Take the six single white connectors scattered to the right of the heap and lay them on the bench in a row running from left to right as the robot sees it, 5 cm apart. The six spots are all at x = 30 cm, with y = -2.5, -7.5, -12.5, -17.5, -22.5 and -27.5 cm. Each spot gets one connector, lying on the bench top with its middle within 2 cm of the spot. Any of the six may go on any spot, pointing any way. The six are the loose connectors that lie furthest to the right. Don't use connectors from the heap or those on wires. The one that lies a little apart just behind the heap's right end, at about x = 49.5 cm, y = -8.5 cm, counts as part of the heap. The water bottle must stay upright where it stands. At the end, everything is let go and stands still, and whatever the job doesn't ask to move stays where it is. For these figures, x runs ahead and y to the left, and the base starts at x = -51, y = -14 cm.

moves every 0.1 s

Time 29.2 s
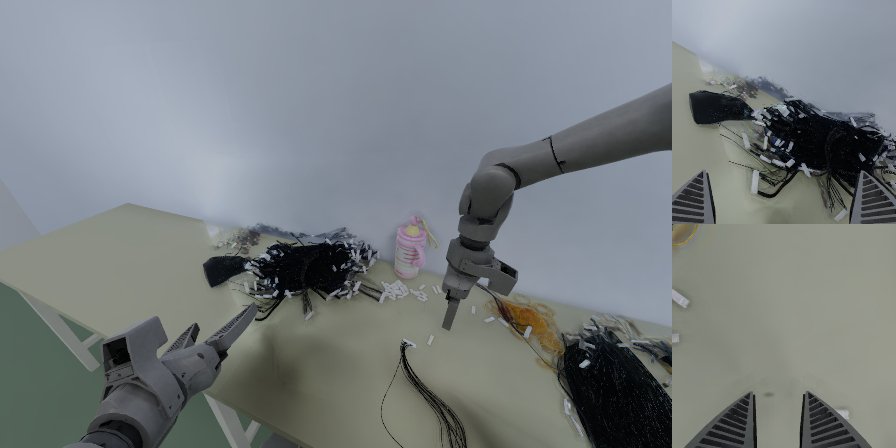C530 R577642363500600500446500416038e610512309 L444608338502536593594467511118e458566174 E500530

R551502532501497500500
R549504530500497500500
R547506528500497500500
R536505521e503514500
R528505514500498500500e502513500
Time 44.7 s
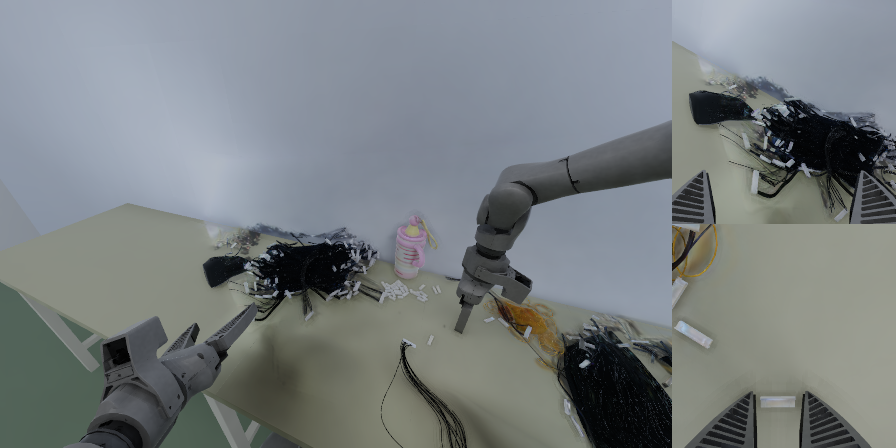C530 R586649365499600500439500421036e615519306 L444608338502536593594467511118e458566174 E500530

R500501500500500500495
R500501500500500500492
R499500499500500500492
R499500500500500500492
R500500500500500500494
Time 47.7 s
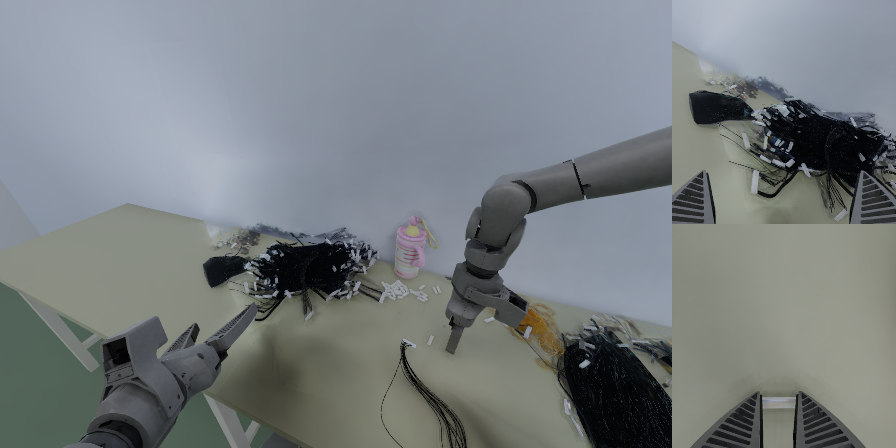C530 R573649349500600500440500420027e617519303 L444608338502536593594467511118e458566174 E500530

R498500501
R497500501
R497500501
R498500500
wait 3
R499500500500500499515
R499499500500500499515
R501493500500500499509
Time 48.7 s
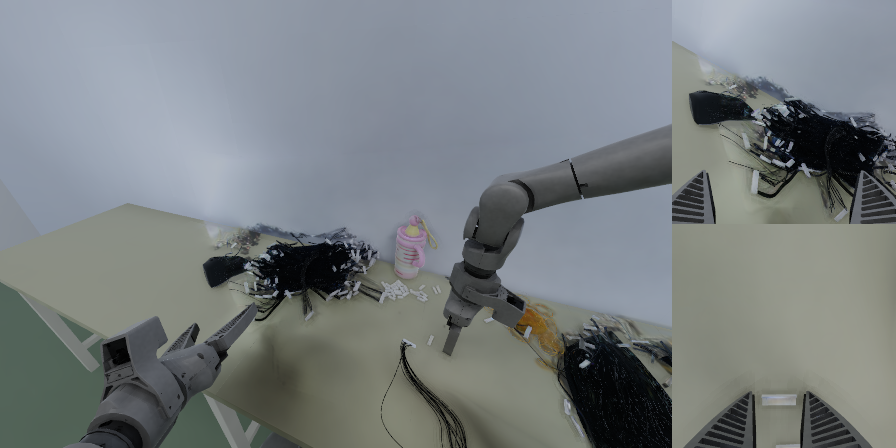C530 R573648349500600501439500421039e617519303 L444608338502536593594467511118e458566174 E500530

R502487500
R514481509500507500500
R526479516500514500500
R544487528500520500500
R554497533500522500500
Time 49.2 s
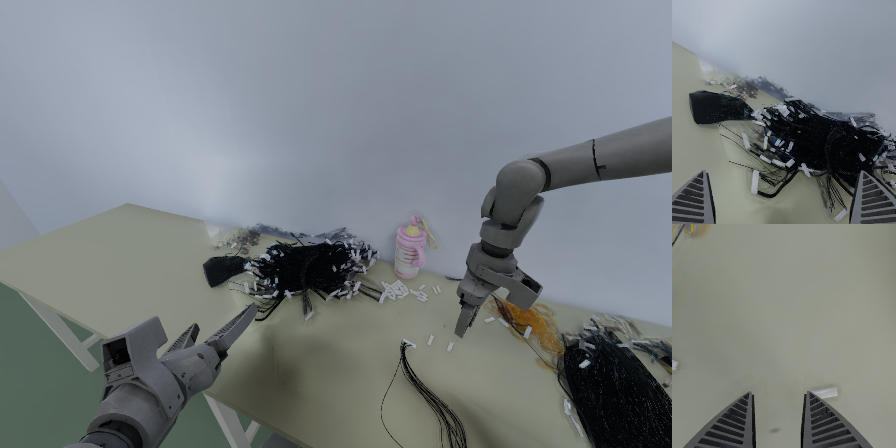C530 R585641357499600501424499435040e618517301 L444608338502536593594467511118e458566174 E500530

R558504534500523499500
R557508531499524498500
R543509522499520499500
R530507516499515499500
R514504507499508500500
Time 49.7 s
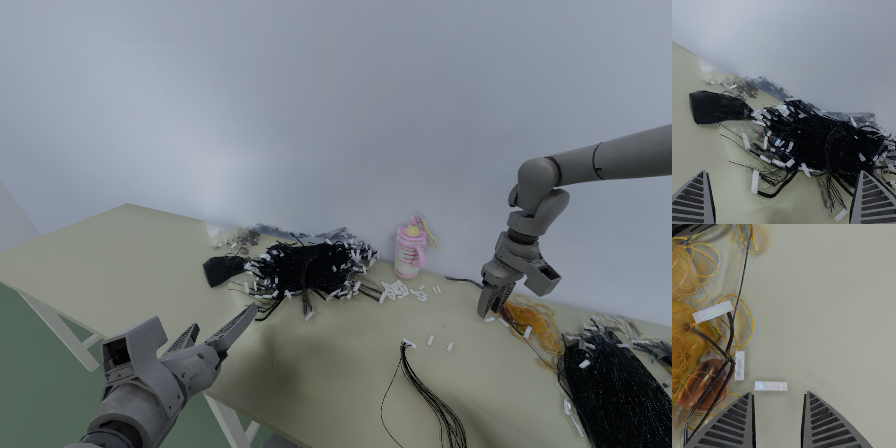C530 R607644370500600501407500464040e616522304 L444608338502536593594467511118e458566174 E500530

R504502501
R498500499
hold
hold
R500506499
R501512498
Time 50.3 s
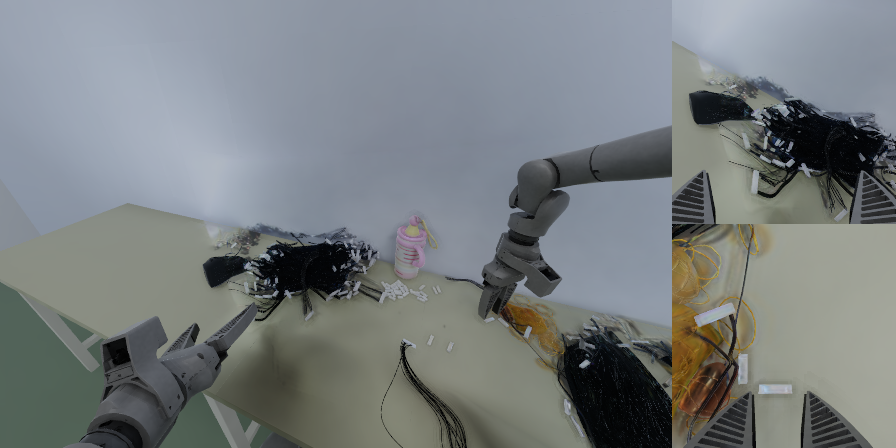C530 R607646370500600500406500465040e616523305 L444608338502536593594467511118e458566174 E500530

R500512500
R500509501
R500505501
R500503501
R500502502
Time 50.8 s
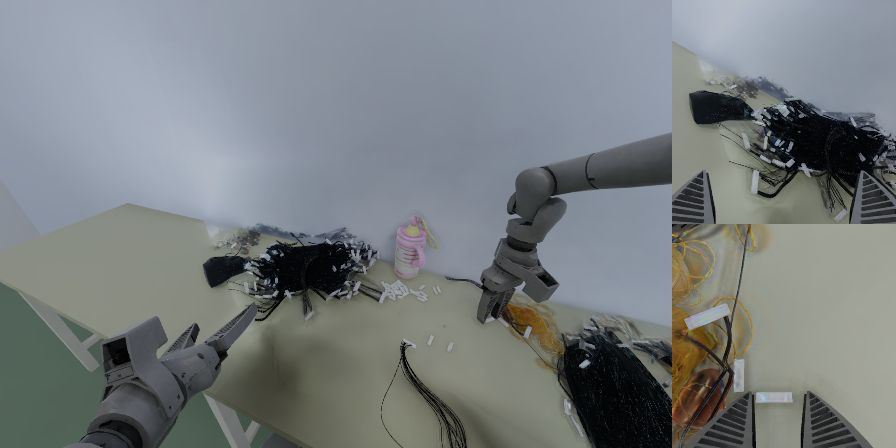C530 R607649370500600500406500465040e615525305 L444608338502536593594467511118e458566174 E500530

R500502502
R500501502
R499501502
R499501502501499500495e498495501
R499501501501499500495e498494501
R498500501500499500492
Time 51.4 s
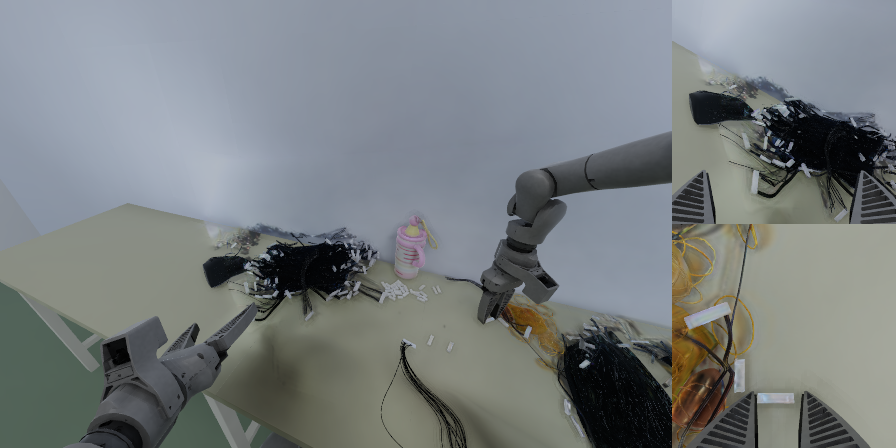C530 R607649370500600500406500465034e615524306 L444608338502536593594467511118e458566174 E500530

R499500501500499500492
R500500501500500500492
R502500500500500499494
R502496500500500499495
R500493499500500500495
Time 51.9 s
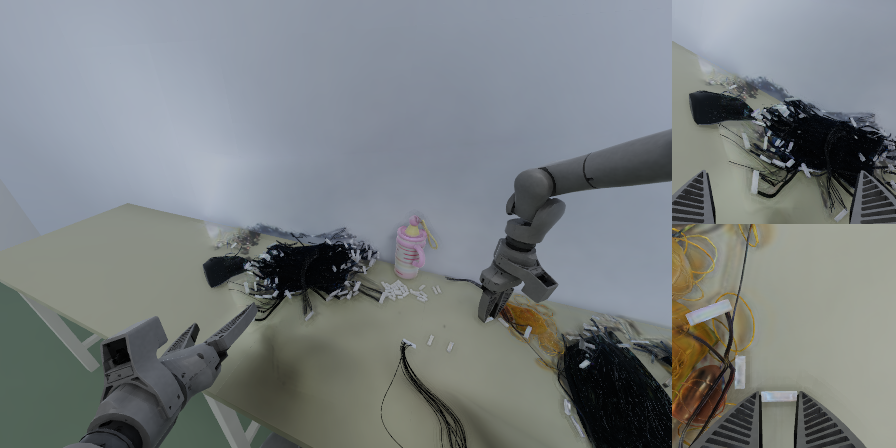C530 R607649371500600501407501464028e615523306 L444608338502536593594467511118e458566174 E500530

R499487499500500500506
R500483499
R501488500
R500495499
R500499498
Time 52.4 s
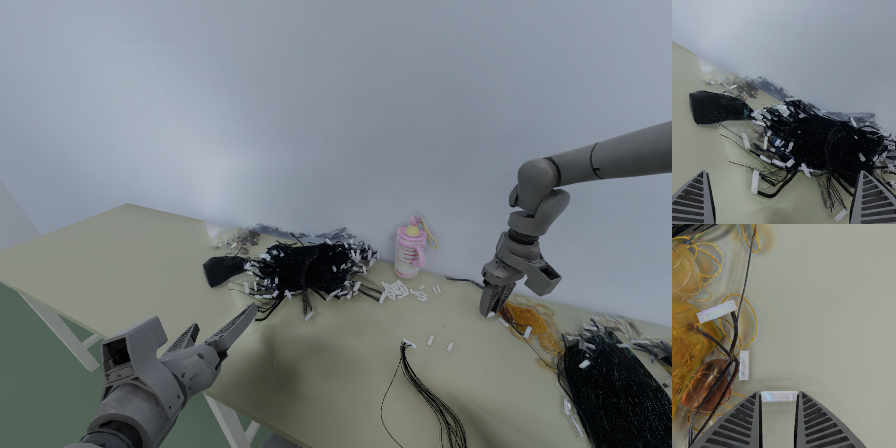C530 R607644371500600501407501464028e616521305 L444608338502536593594467511118e458566174 E500530

R500499498
hold
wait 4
R491498490
R481496479
R469495468
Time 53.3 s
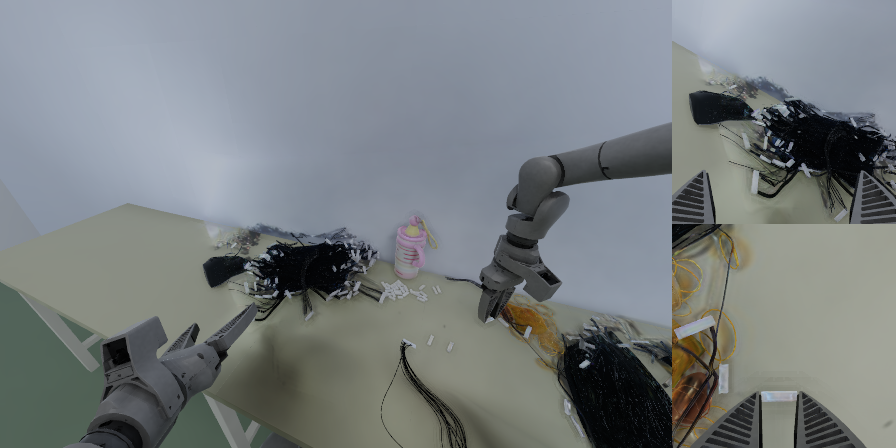C530 R602643364501600500406501465028e618519302 L444608338502536593594467511118e458566174 E500530

R462494461
R460498459
R460502463
R472511476
R483517488
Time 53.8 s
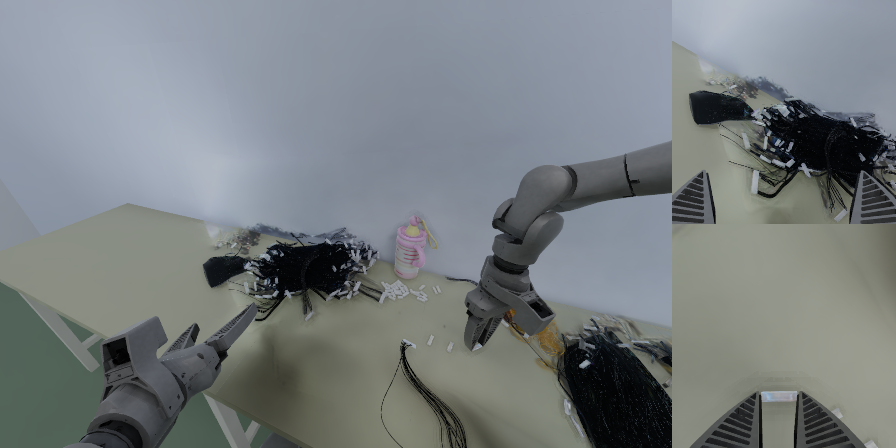C530 R585645346501600500407501464028e623518294 L444608338502536593594467511118e458566174 E500530

R492515495
R497510497
R499505500
R500502502
R500501502
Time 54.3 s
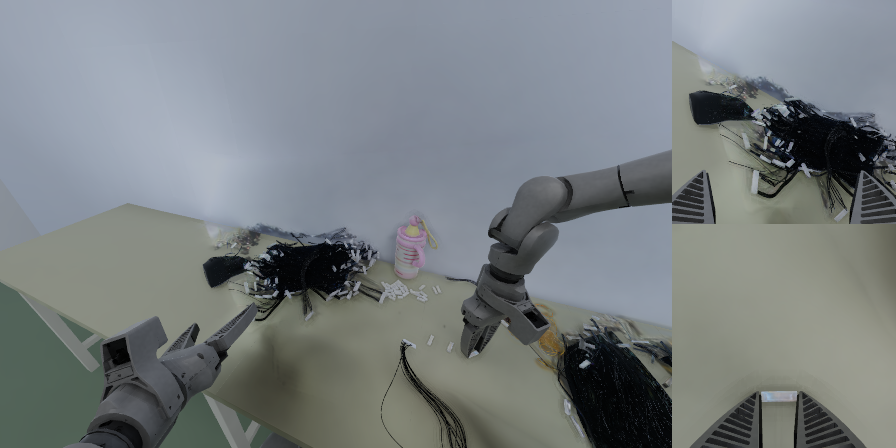C530 R584649345500600500406500465028e623519295 L444608338502536593594467511118e458566174 E500530

R500501502
R500501502
R500501502
R501501502
hold
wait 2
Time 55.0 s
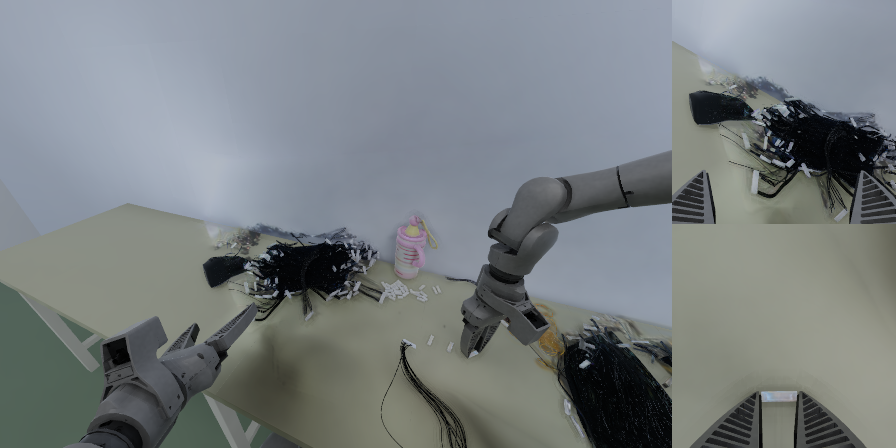C530 R584649345500600500406500465028e623519295 L444608338502536593594467511118e458566174 E500530

R500499501500500500514
R500498501500500500509
R500492500
R499486500
R502483500499509501500
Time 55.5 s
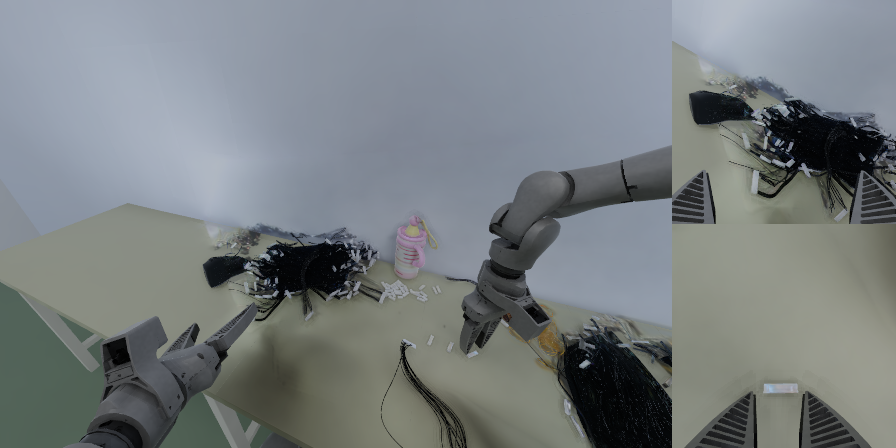C530 R584646345500600500406500467037e623518294 L444608338502536593594467511118e458566174 E500530

R506484502499518500500
R515488510501524499500
R520491516501528500500
R524495519501530500500
R527498521501530500500e505509492
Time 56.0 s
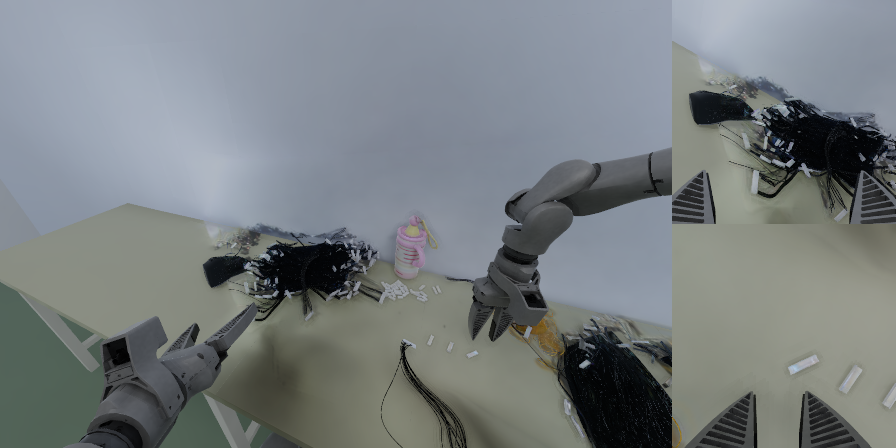C530 R592641351500600500401500512037e625517291 L444608338502536593594467511118e458566174 E500530

R528500519501530500500e505512493
R528503516500531500500
R527504516499530500500
R528505516499530500500
R526505515500530499500
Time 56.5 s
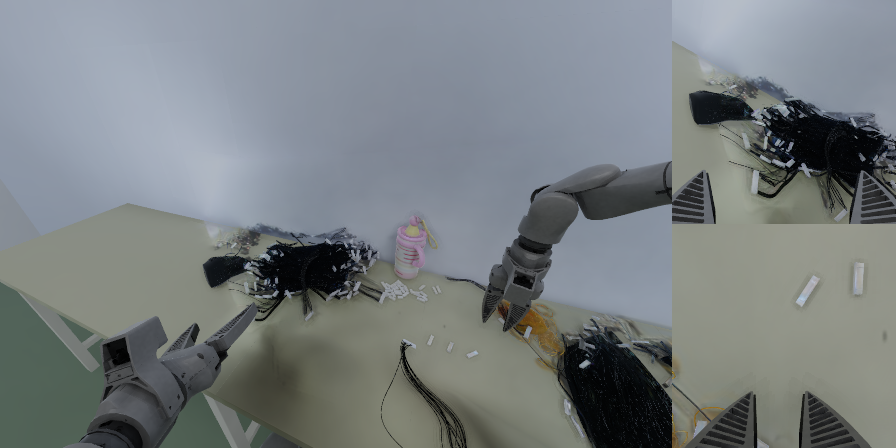C530 R606642360500600500422500562037e626522289 L444608338502536593594467511118e458566174 E500530

R524504514500530499500
R519504512500530500500e501512498
R517504510500530500500e501512498
R513506503499525501500
R510503503499520500500
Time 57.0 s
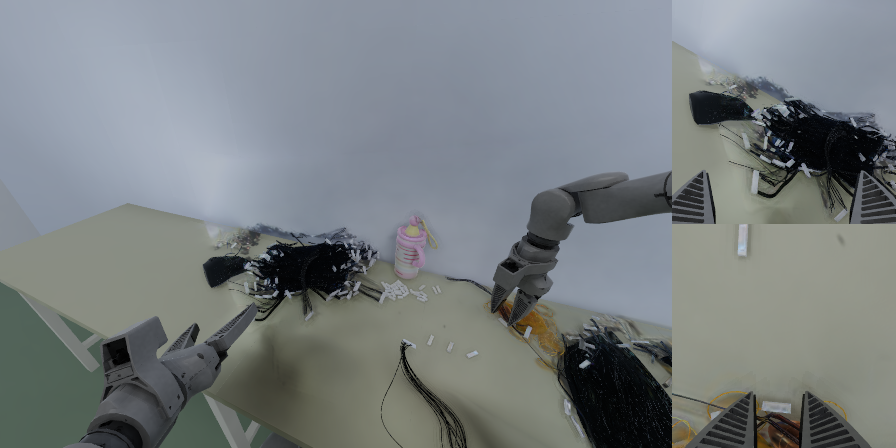C530 R614644366501600500461500592037e627525289 L444608338502536593594467511118e458566174 E500530

R505501502499511500500
R500500500500503500500
R498500499
R498500499
hold
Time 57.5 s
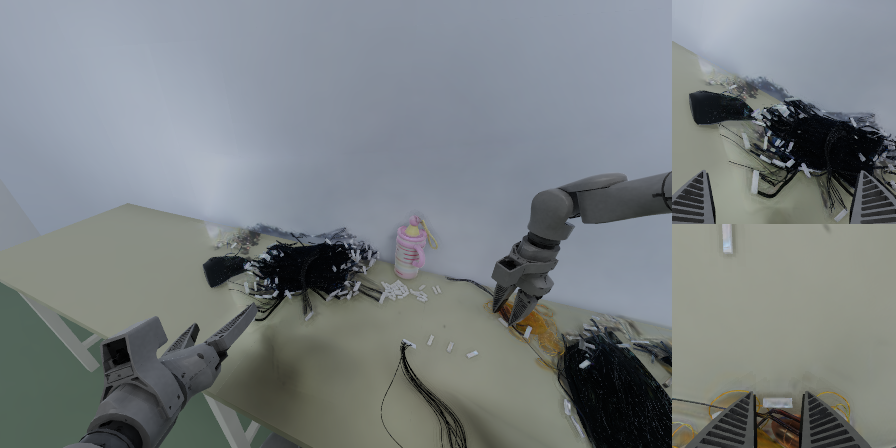C530 R615644366501600500466500594037e627526290 L444608338502536593594467511118e458566174 E500530

hold
R501505500
R502512500
R501512499
R499509499
R498505500
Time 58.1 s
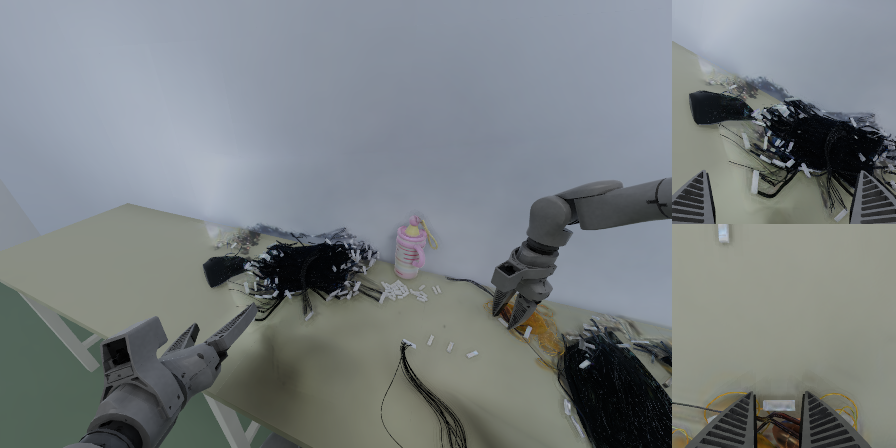C530 R616648366501600500467500594037e626527290 L444608338502536593594467511118e458566174 E500530

R498503500
R498502500
R497502501
R497501501
R498501501
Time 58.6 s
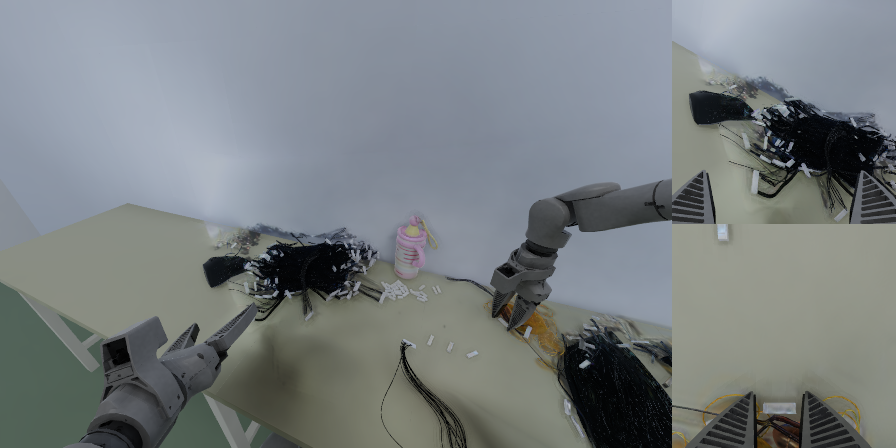C530 R616649366501600500466500594037e626527291 L444608338502536593594467511118e458566174 E500530

R498501500500500501495
R497501500500500501495
R497500500500500501492
R498500500500500501492
R498500500500500501492
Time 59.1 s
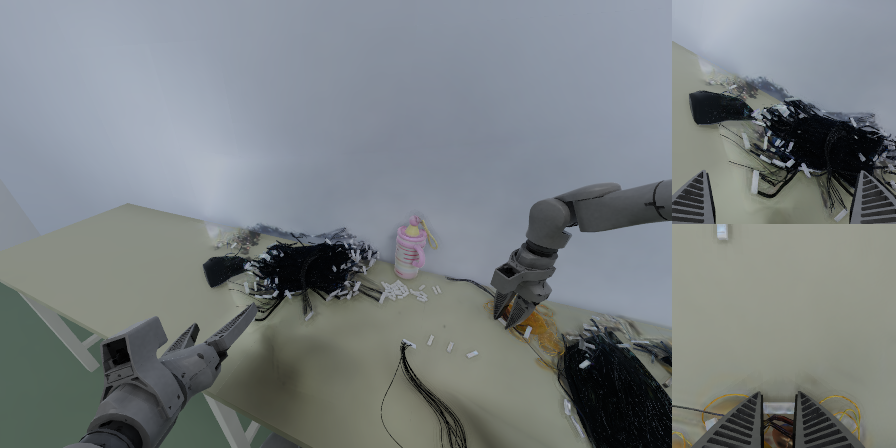C530 R616650366501600500466500594025e626528291 L444608338502536593594467511118e458566174 E500530

R497500500500500501493
R497498500500500501495
R497497500500500500495
R494497498500500500506
R493497497
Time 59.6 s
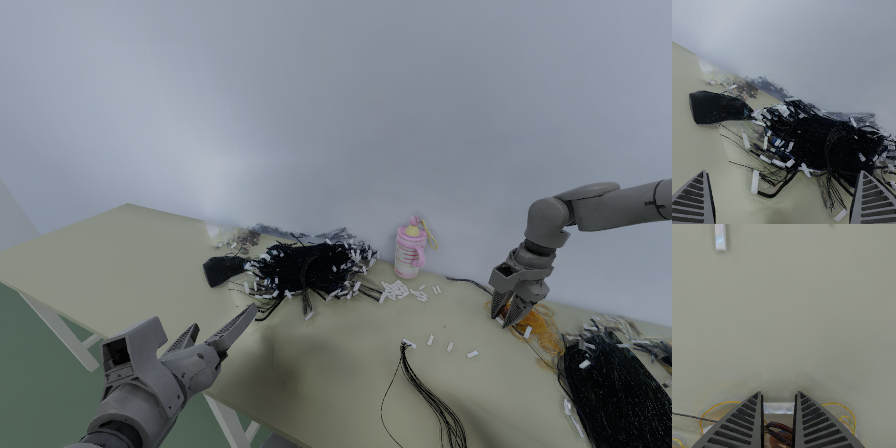C530 R614649366500600500466500594025e626527290 L444608338502536593594467511118e458566174 E500530

R496495496
R498492497
R499489498
R500487499
R501491499
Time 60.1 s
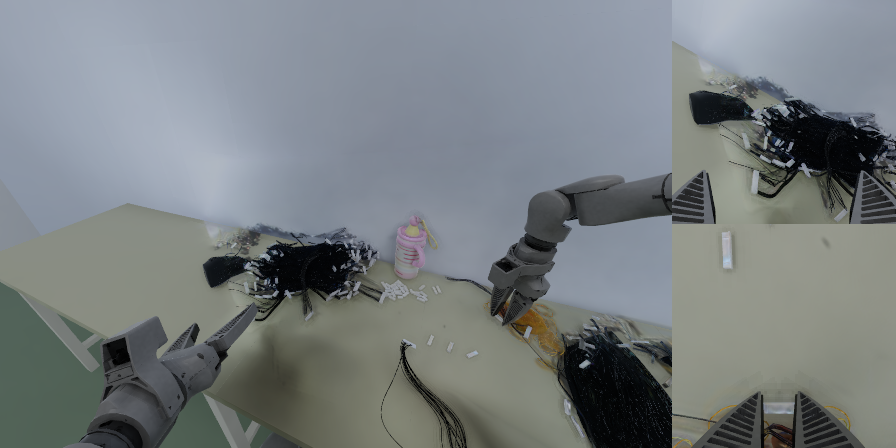C530 R612644365500600500466500594025e627525289 L444608338502536593594467511118e458566174 E500530

R502497499
R503500499
R503500499
R503500499
R503500499
R503500499
hold
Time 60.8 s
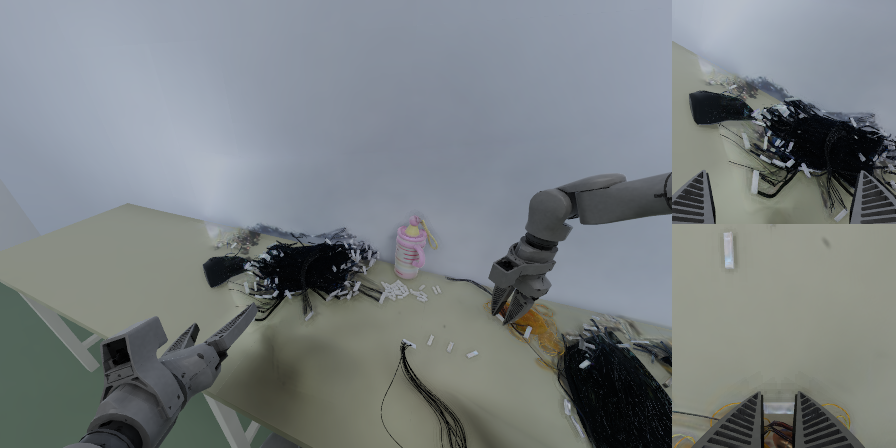C530 R612644365500600500466500594025e627525288 L444608338502536593594467511118e458566174 E500530

hold
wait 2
R492498489
R484495478
R473492467
R467491460
